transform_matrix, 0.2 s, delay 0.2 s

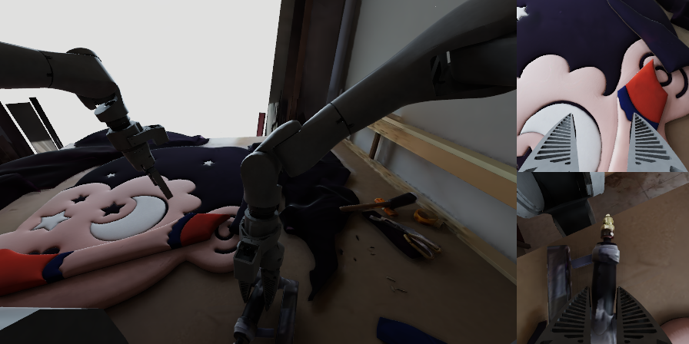R 50 24 53, -19 3 -98, 33 94 -3, 45. L 357 350 162, 16 -17 -97, -73 -69 0, 97. Base. Camera -229 23 570, 86 0 -50, 0 -100 0
right matrix: -0.925 0.331 -0.188 0.050 0.331 0.943 0.033 0.024 0.189 -0.031 -0.982 0.053; gripper: 0.045
left matrix: 0.669 -0.726 0.161 0.357 -0.706 -0.688 -0.168 0.350 0.233 -0.001 -0.972 0.162; gripper: 0.097
base: 0.000 0.000 0.000

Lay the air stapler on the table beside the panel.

right matrix: -0.924 0.330 -0.190 0.048 0.331 0.943 0.031 0.025 0.190 -0.034 -0.981 0.034; gripper: 0.004
left matrix: 0.669 -0.726 0.160 0.357 -0.706 -0.688 -0.167 0.351 0.231 -0.001 -0.973 0.162; gripper: 0.098
